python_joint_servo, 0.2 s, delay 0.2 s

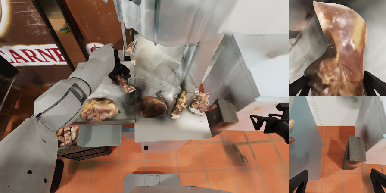R joints 31 -23 -28 113 -18 -40 22, 413 -502 232, 76 3 -65, 3 -100 0, 89. L joints 54 20 -62 -35 -28 -39 76, 700 206 126, -20 -16 -97, -66 75 1, 75. Torso joints -47. Base. Head 0 61. Camera 160 59 880, 49 0 -87, 0 -100 0
right.servo_j([0.540, -0.394, -0.487, 1.968, -0.314, -0.701, 0.381])
right.gripper.move(0.089)
left.servo_j([0.941, 0.350, -1.082, -0.608, -0.492, -0.676, 1.330])
left.gripper.move(0.075)
torso.move(-0.047)
base.move(0.000, 0.000, 0.000)
head.move(0.000, 1.058)

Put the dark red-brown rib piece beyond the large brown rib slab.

left.servo_j([0.947, 0.426, -1.058, -0.735, -0.382, -0.559, 1.416])
left.gripper.move(0.035)
